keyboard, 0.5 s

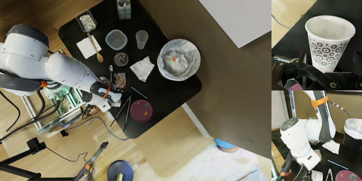R -172 1034 40, 23 97 -5, 18 0 98, 88. Camera 1104, 2 99 12, 100 -2 0

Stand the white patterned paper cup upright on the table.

> f26 x1
